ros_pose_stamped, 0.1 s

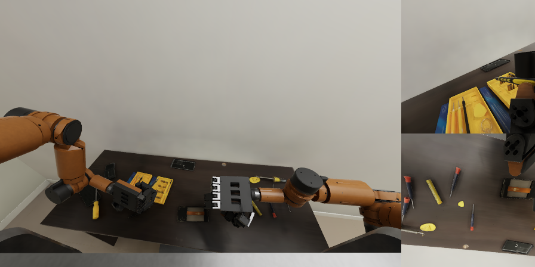R 333 -72 131, 9 11 -99, -61 -78 -15, 44, tips -94 -76 147, -99 -119 150, -76 -137 148, -37 -90 44, -19 -109 35. L 449 267 72, 81 -29 -51, -12 -93 34, 0, tips -89 89 130, -90 100 127, -44 75 96, -37 91 42, -19 109 34. Base. Camera 93 1 785, 75 0 -66, 0 -100 0
right_pose: {position: {x: 0.3332, y: -0.0721, z: 0.1314}, orientation: {x: -0.943, y: 0.325, z: -0.024, w: 0.069}}
right_gripper: {position: 0.0436}
right_thumb: {thumb_x: -0.0944, thumb_y: -0.0760, thumb_z: 0.1467}
right_index: {index_x: -0.0993, index_y: -0.1188, index_z: 0.1499}
right_middle: {middle_x: -0.0756, middle_y: -0.1371, middle_z: 0.1484}
right_ring: {ring_x: -0.0368, ring_y: -0.0901, ring_z: 0.0436}
right_little: {little_x: -0.0189, little_y: -0.1091, little_z: 0.0346}
left_pose: {position: {x: 0.4488, y: 0.2671, z: 0.0724}, orientation: {x: 0.868, y: 0.028, z: 0.461, w: 0.184}}
left_gripper: {position: 0.0000}
left_thumb: {thumb_x: -0.0888, thumb_y: 0.0892, thumb_z: 0.1301}
left_index: {index_x: -0.0905, index_y: 0.1003, index_z: 0.1269}
left_middle: {middle_x: -0.0436, middle_y: 0.0752, middle_z: 0.0957}
left_ring: {ring_x: -0.0371, ring_y: 0.0906, ring_z: 0.0418}
left_little: {little_x: -0.0188, little_y: 0.1094, little_z: 0.0345}
base: {forward: 0.0000, left: 0.0000, turn_left: 0.000}

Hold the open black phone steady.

right_pose: {position: {x: 0.3332, y: -0.0720, z: 0.1314}, orientation: {x: -0.943, y: 0.325, z: -0.024, w: 0.069}}
right_gripper: {position: 0.0426}
right_thumb: {thumb_x: -0.0945, thumb_y: -0.0760, thumb_z: 0.1467}
right_middle: {middle_x: -0.0757, middle_y: -0.1373, middle_z: 0.1484}
right_ring: {ring_x: -0.0370, ring_y: -0.0903, ring_z: 0.0433}
right_little: {little_x: -0.0188, little_y: -0.1091, little_z: 0.0350}
left_pose: {position: {x: 0.4501, y: 0.2689, z: 0.0602}, orientation: {x: 0.867, y: 0.030, z: 0.462, w: 0.182}}
left_thumb: {thumb_x: -0.0896, thumb_y: 0.0891, thumb_z: 0.1304}
left_index: {index_x: -0.0899, index_y: 0.0997, index_z: 0.1270}
left_middle: {middle_x: -0.0436, middle_y: 0.0750, middle_z: 0.0951}
left_ring: {ring_x: -0.0370, ring_y: 0.0906, ring_z: 0.0421}
left_little: {little_x: -0.0190, little_y: 0.1097, little_z: 0.0346}
